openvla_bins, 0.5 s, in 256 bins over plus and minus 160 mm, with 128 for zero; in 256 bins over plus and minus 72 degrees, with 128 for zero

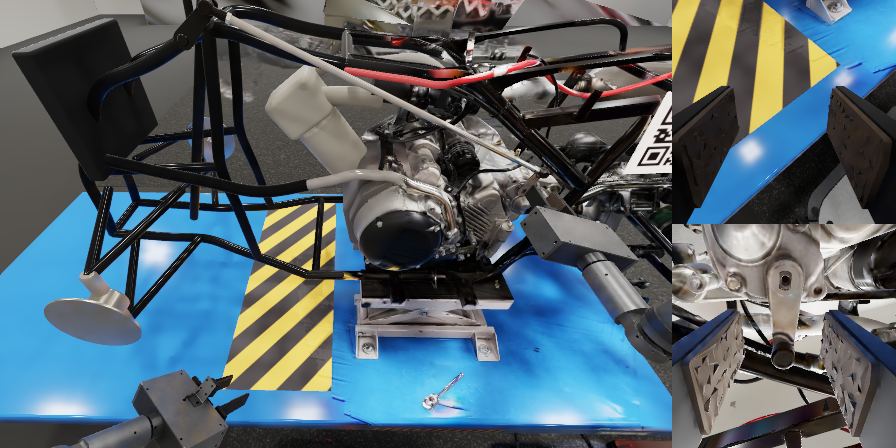R 401 -52 620, 2 -67 74, -96 -22 -18, 38. L -209 341 652, 49 12 86, 75 44 -49, 46. Base. Camera 863, 0 -74 -68

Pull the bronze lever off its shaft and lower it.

128 105 146 128 127 129 122 128 128 128 128 128 128 150 128 128 128
